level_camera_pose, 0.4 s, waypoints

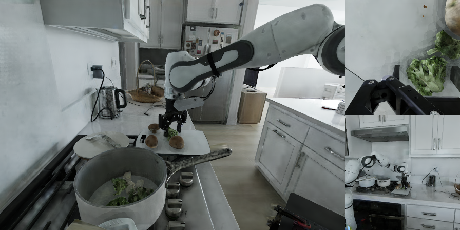R 16 343 676, 0 100 0, -77 0 -64, 72. Camera 408, 2 35 94, 100 -5 0
R504586419500600500423500436072

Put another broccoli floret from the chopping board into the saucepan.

R505586418500600500423500436032
